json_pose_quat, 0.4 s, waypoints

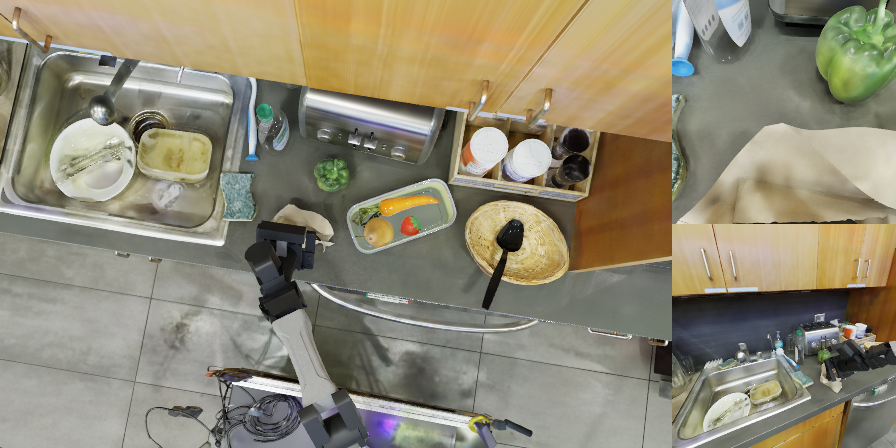R 476 259 40, 77 0 -64, 1 -100 1, 74. Camera 357 123 1474, 12 3 -99, 16 -99 -1
{"arm": {"position": [0.476, 0.259, 0.040], "rotation": [0.005, 0.906, 0.007, 0.424], "gripper": 0.074}}

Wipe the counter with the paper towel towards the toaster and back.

{"arm": {"position": [0.477, 0.259, 0.042], "rotation": [0.008, 0.905, 0.004, 0.426]}}
